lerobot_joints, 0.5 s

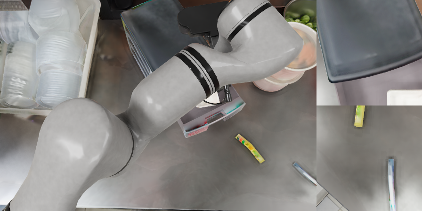R joints 38 22 -159 -117 -77 -45 160, 190 -384 63, 0 0 -100, 71 -71 0, 33. L joints -123 -110 124 16 103 92 -243, 399 -75 156, 22 4 -98, 20 -98 0, 55. Camera 147 -3 713, 36 6 -93, 3 -100 -5
{"right_j1.pos": 38.4, "right_j2.pos": 21.6, "right_j3.pos": -159.3, "right_j4.pos": -116.9, "right_j5.pos": -77.3, "right_j6.pos": -44.6, "right_j7.pos": 160.5, "right_grip.pos": 54, "left_j1.pos": -122.7, "left_j2.pos": -110.2, "left_j3.pos": 123.5, "left_j4.pos": 15.6, "left_j5.pos": 102.6, "left_j6.pos": 92.2, "left_j7.pos": -242.7, "left_grip.pos": 89}

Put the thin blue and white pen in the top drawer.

{"right_j1.pos": 41.3, "right_j2.pos": 27.9, "right_j3.pos": -159.5, "right_j4.pos": -115.2, "right_j5.pos": -82.2, "right_j6.pos": -46.4, "right_j7.pos": 167.7, "right_grip.pos": 53, "left_j1.pos": -123.7, "left_j2.pos": -107.4, "left_j3.pos": 122.8, "left_j4.pos": 16.3, "left_j5.pos": 101.9, "left_j6.pos": 95.0, "left_j7.pos": -242.1, "left_grip.pos": 70}
